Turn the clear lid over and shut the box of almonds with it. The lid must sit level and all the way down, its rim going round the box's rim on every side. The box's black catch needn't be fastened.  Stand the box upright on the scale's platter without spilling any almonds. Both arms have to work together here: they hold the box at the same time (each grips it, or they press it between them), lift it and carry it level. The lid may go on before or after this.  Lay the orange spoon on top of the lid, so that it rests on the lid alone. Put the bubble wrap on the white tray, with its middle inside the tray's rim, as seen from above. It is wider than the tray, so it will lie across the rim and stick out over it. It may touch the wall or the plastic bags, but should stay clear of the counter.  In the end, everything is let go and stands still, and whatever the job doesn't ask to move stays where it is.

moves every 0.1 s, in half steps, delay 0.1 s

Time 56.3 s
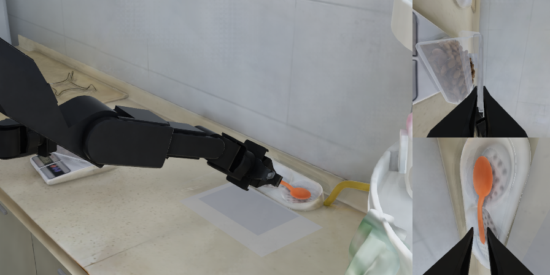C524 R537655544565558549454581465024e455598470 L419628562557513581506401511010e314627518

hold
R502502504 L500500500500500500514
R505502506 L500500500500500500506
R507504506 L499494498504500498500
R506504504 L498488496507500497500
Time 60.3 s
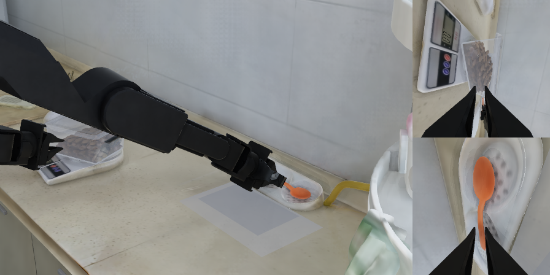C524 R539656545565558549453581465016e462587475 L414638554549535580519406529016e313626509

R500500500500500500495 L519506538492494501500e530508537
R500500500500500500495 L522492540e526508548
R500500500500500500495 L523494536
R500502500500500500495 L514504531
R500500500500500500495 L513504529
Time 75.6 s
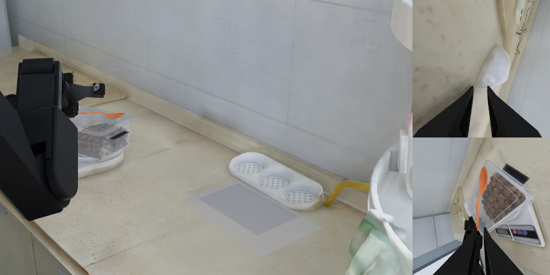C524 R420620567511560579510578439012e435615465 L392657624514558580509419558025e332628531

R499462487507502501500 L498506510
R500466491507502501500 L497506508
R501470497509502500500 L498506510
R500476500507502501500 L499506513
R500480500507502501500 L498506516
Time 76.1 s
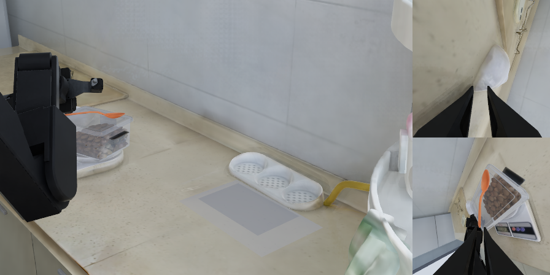C524 R420617565512560579510579439012e435615464 L392657626514558580509419558025e332627533

R500478500507500501500 L498506514
R502480499505500502500 L495508509
R503484501 L495508502
R503490501 L494508501
R498492501 L494506501
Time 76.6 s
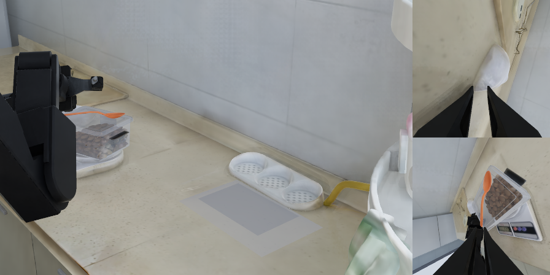C524 R420615565512558580509580441012e435615464 L393657628514558580509419558025e333627535

R500494500 L494506501
L494506501
L494506501
L494506501
L494506501
L496506500
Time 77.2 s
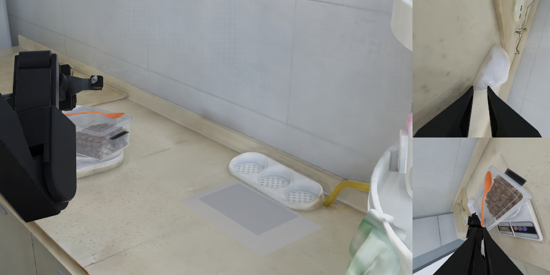C524 R420615565512558581509580441012e435615464 L393657628514558580509419558025e333627535

L497506499
L497506499
L497504499
L497504499
L497504499
L497504499
L497504499
L497504499
L497504499
L497504499498500501495
L497504499498500501495
L497504499498500501494
L500500500500500500494
L500500500500500500494
L502496499500500500495
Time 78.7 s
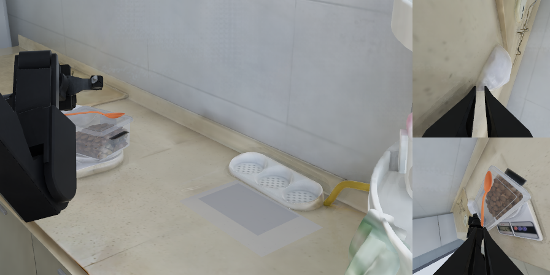C524 R420615565512558581509580441012e435615464 L392658628514559579509419558014e333627535

L502496499502500499495
L503494501502500499495
L504496500502500499495
L504496498500500500495
L504498498
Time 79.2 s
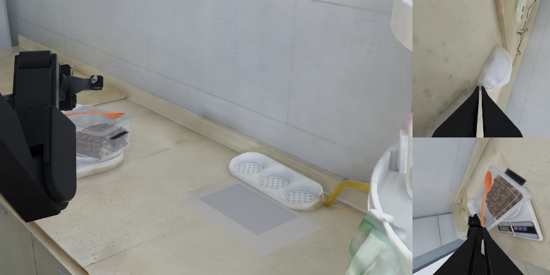C524 R420615565512558581509580441012e435615464 L392658628514559580509419558004e333627535

L504496498
L504498498
L504498498502500499507
L504498498
L504500498
hold
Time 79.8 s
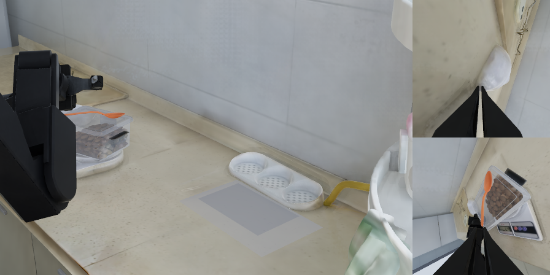C524 R420615565512558581509580441012e434616464 L392658628514559580509419558004e333627535

hold
R517494484504514505500 L502476504505500498500
R535488467508530507500 L501452508510500498500
R535490460508532512500 L504428509514502498500
R527484466509528511500 L506414508516504497500
R525482478510522507500 L508428507512506497500
R524488476507520506500 L504426509510506498500
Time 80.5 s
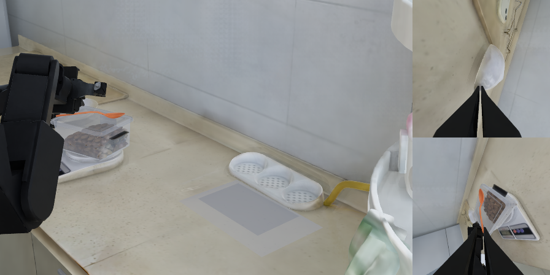C524 R429612557526555579490584446012e424621458 L393646629516553583509415553003e333627536

R527492473504522505500 L504420509508508499500
R531490471505524506500 L512402512511510495500
R518492481504514505500e483506492 L515420513510506493500e512496517
R528494474503516503500e493506484 L516422511511508495500e516496517
R541498464503518503500 L514424502505510498500
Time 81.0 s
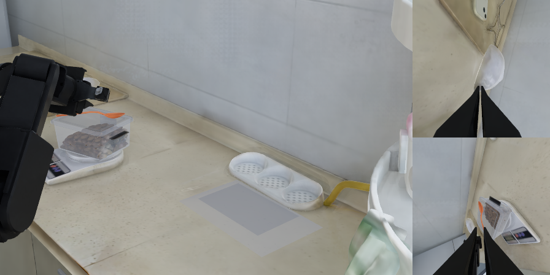C524 R435610551536553576479585451012e418624455 L395632630521551583513414549003e333626539

R558500452503524503500 L513406505509508496500
R534506467501514502500 L509424511510504493500
R535506467500512500500 L519436503508510494500
R549508458499516498500 L530450484504518498500
R563510445499518498500 L540436482507520497500
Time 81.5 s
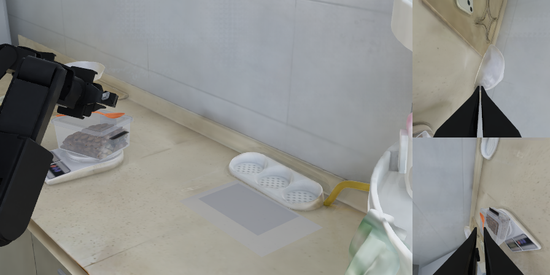C524 R446610542547552571471585457012e417625450 L398621628528550582517413547003e335625543

R561510446499518498500 L555442476508524494500
R562508448499518498500 L562460463506526495500
R559510450500518500500 L562478457504526498500
R559508450500518500500 L566482455504528498500
R556510449499518498500 L566484457504528498500
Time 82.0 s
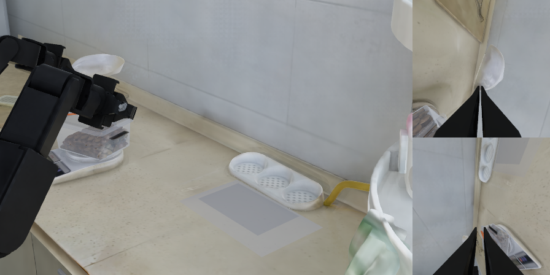C524 R461611530558551564466586462012e418626443 L412614619546547575524412541003e336623547

R557508451499516498500 L566486455504528498500e512496512
R537510466497510499500 L542486472501518497500e511498506
R539508465500512500500 L541490473502516499500
R545508463500514500500 L555490462501522497500
R558514448498518501500 L571494448501528497500
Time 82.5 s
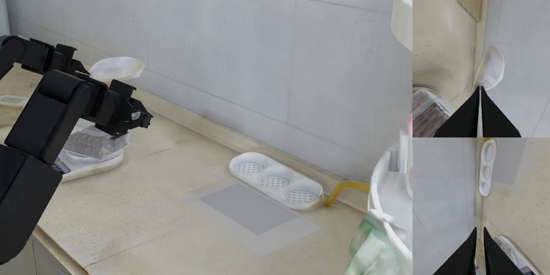C524 R472611521565549557462587468012e418626438 L424613610559547566531412535003e338622549

R541514464497512499500 L547492468501518497500
R517514484 L545498469500520500500
R501516497e491502504 L554500463500524500500
R501516497e492502506 L566500455502528499500
R499514498 L543498474502518499500
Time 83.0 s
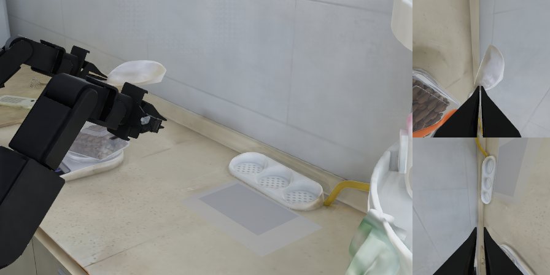C524 R478610516570548553463588470012e419626436 L438612600572545553535411528003e341621552

R495512504 L539502474501516502500e518492512
R499508503 L551502466501522502500e524490514
R499506503 L564500456501526502500
L544498471501518502500
L542500472500516500500
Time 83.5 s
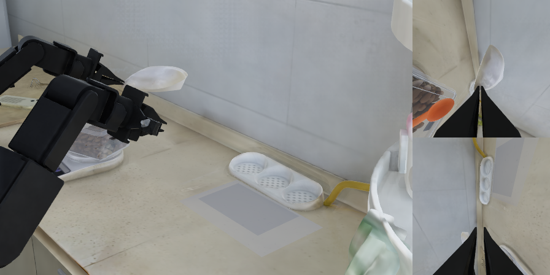C524 R477612517568549554461587469012e418626436 L447613593579546541540411522003e345619555

L555502460500522500500
L566502451500528500500
L543500470502518499500
L542504472501516502500
L553506461499522503500
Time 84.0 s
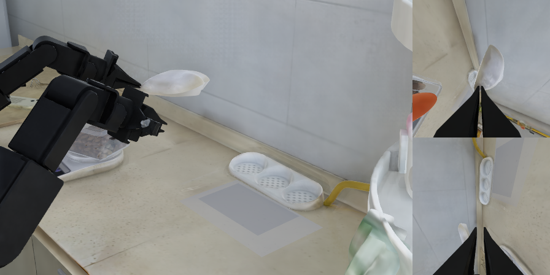C524 R477612517568549554461587469012e418626436 L459613583585545527543411515003e351616560

L565500454501526502500
L544498471502516499500
L542510470501516502500e529490502
L552518459499520503500
L569512447498522501500
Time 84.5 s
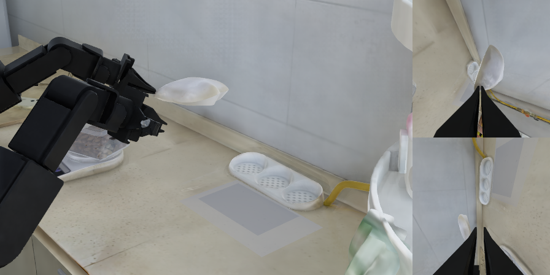C524 R477612517568549554461587469012e418626436 L471614576588545512545411506003e357612563

L548504461498516501500
L543516470499512503500
L551528466499512503500
L560534458499514503500
L559538456499512503507
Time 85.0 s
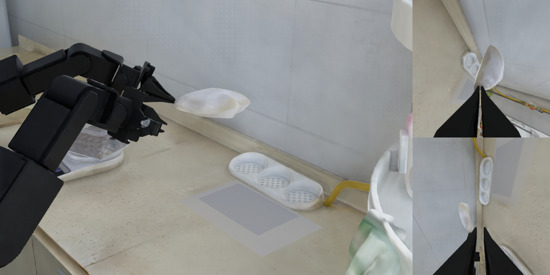C524 R477612517568549554461587469012e418626436 L483618567589545501545411501003e366608563

L555550467501508506500
L550550469499506507500
L548552470500502504500
L547550472500502504500
L542554470499502507500
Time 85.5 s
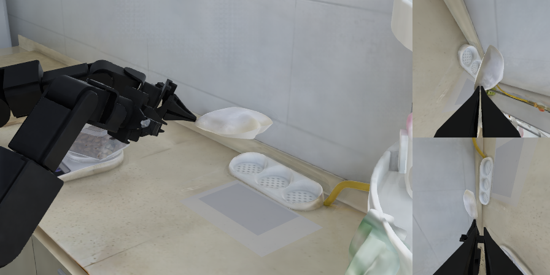C524 R477612517568549554461587469012e418626436 L494629561588547497547412500002e376606559

L528532483
L521524484
L523520488
L525522482
L522518481
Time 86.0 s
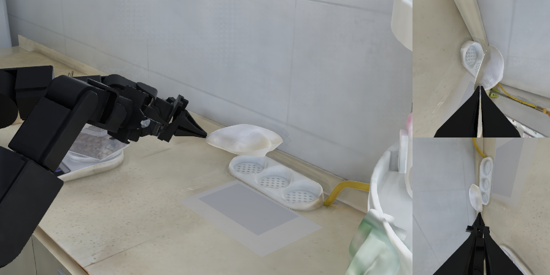C524 R477612517568549554461587469012e418626436 L500636559588548497548412500002e382604556

L517514484
L516510486501502502500
L516508486e520480506
L518506486e522478505
L514508492
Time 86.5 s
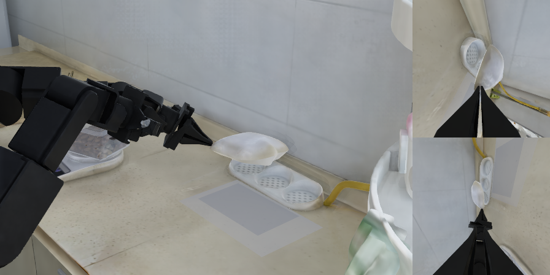C524 R477612517568549554461587469012e418626436 L502639556587549497549413500002e385602555

L508510499
L507504490
L510494487
L510492487
L509492490
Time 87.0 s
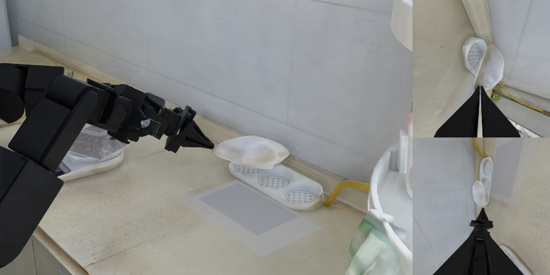C524 R477612517568549554461587469012e418626436 L503641557587550498550413500002e386600556

L509492490
L506494493
L503496497
hold
hold
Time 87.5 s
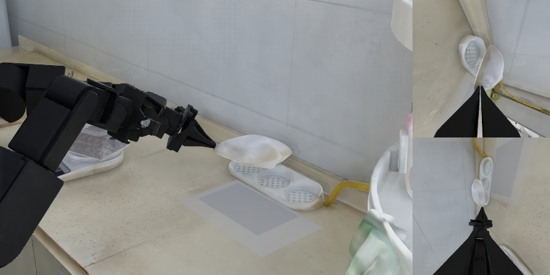C524 R477612517568549554461587469012e418626436 L504640556587549497549413500002e388599555

L497522508501496517500
L494544516500494530500
L499526513500496520500
L500526509501498513500
L493540508499498513500
L492538506499498512500
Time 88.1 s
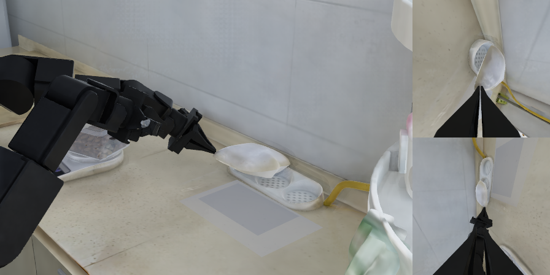C524 R477612517568549554461587469012e418626436 L504646559579562500562421501002e393595555

L493534503501498506500
L492534501
L491536500
L493524499e506490504
L493522503e507488506
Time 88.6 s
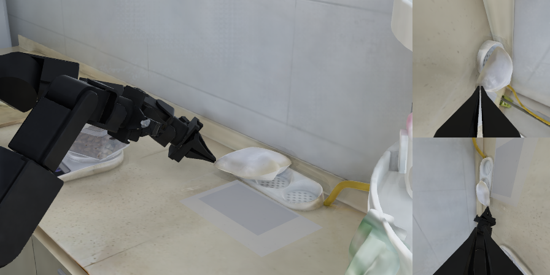C524 R477612517568549554461587469012e418626436 L504651558578563500563422501002e395593554

L493520508
L490526513
L491526509
L493524503
L494516501
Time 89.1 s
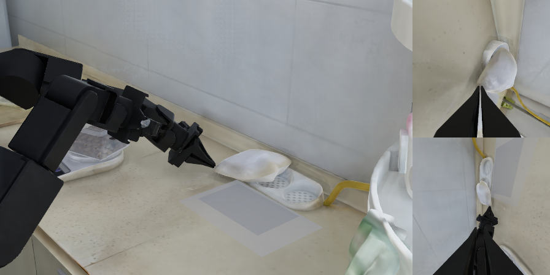C524 R477612517568549554461587469012e418626436 L503655559577563501563423501002e397591554

L496510500
L498504501
L496504502
L498504501
hold
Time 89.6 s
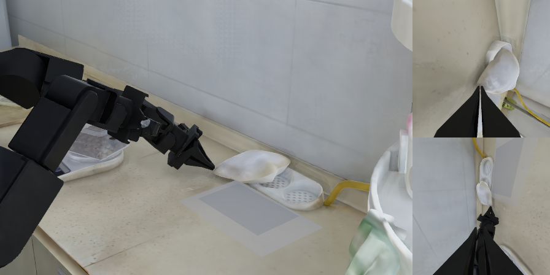C524 R477612517568549554461587469012e418626436 L503656559577564501564423501002e397591553

L498502501498500501514
L497502499498500501513
L500500500500500500508
hold
hold
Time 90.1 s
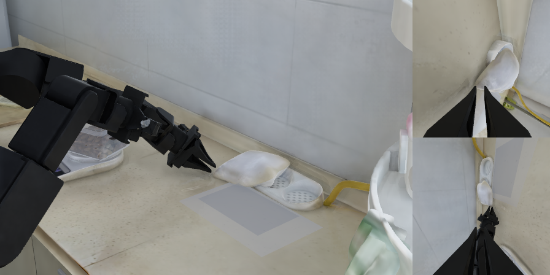C524 R477612517568549554461587469012e418626436 L503656559577564501564423501014e397591553

hold
L492498501
L483494501
L477482497
L462488508
L460472509
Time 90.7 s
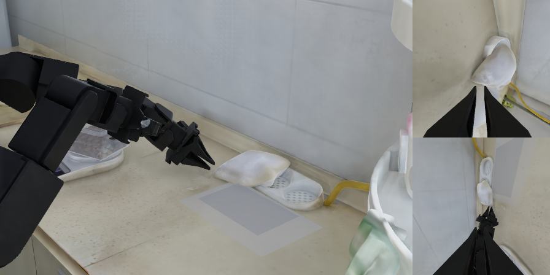C524 R477612517568549554461587469012e418626436 L501653557576565500565424501014e394594555

L467450504
L475430498497500493500
L476428500497500493500
L480460505
L487488506
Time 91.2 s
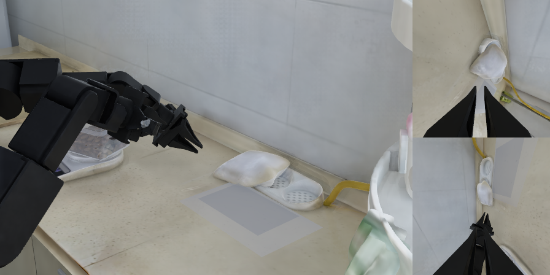C524 R477612517568549554461587469012e418626436 L495641557576565500565424500014e384599560

L486508504
L487514506
L487512506
L489512509
L494506505
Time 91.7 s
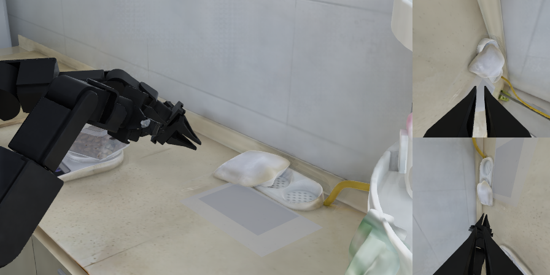C524 R477612517568549554461587469012e418626436 L494641558577564499564423501014e383600561

hold
hold
hold
hold
hold
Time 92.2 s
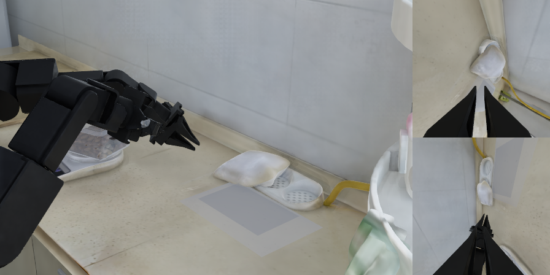C524 R477612517568549554461587469012e418626436 L493641558577564500564423501014e382600561

hold
hold
hold
hold
hold
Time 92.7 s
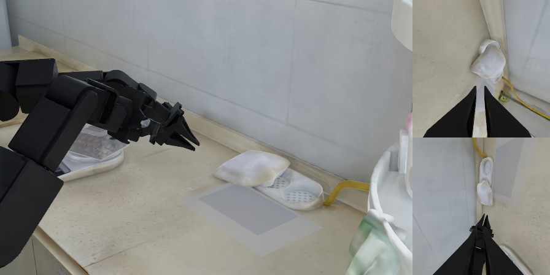C524 R477612517568549554461587469012e418626436 L493642558577564500564423501014e382600561

hold
hold
hold
hold
hold
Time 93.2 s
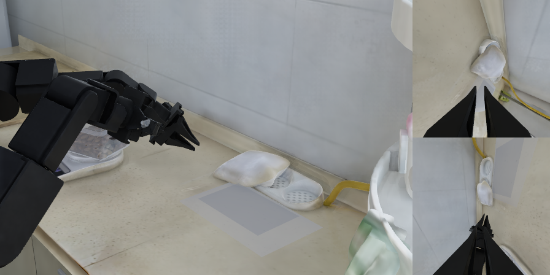C524 R477612517568549554461587469012e418626436 L493642558577564500564423501014e382600561

done
